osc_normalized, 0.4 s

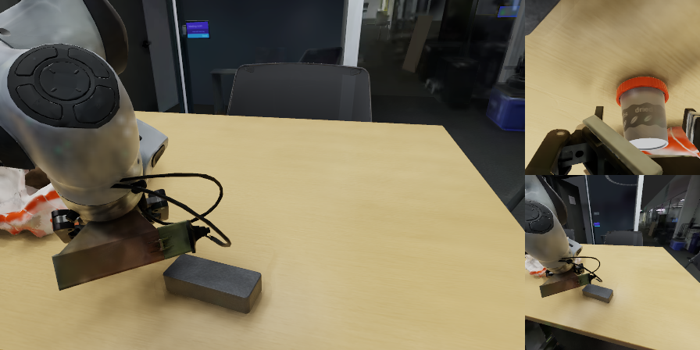R 394 130 33, 31 54 -78, -87 50 0, 77. Camera 172 -317 352, 71 54 -45, 60 -80 -2

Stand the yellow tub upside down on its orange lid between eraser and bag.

[-0.021, -0.032, 0.100, 0.000, 0.000, 0.000, -0.73]
